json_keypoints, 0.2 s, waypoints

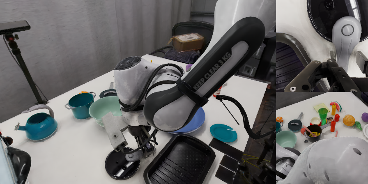R 552 300 19, -3 -7 -100, 91 -42 0, 43. Camera 298 582 509, 57 -62 -54, -75 -66 -5
{"arm": {"points": [555.7, 308.9, 138.6, 523.2, 313.3, 19.0, 580.5, 287.1, 19.0]}}

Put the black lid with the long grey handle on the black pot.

{"arm": {"points": [550.0, 305.5, 137.4, 517.2, 310.3, 17.8, 575.2, 284.2, 17.7]}}
